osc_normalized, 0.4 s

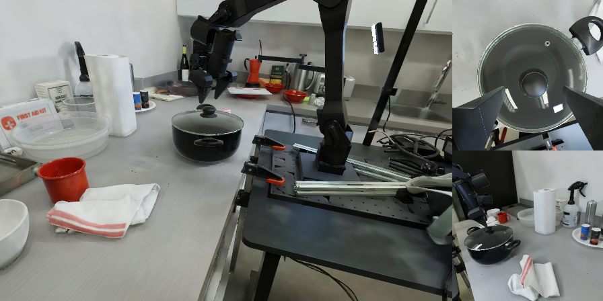R 378 -129 189, 24 -8 -97, -33 -95 0, 79. Camera 177 557 368, 17 -87 -46, -97 -22 7

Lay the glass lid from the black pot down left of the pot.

[0.012, -0.024, -0.187, 0.000, 0.002, -0.018, -0.45]
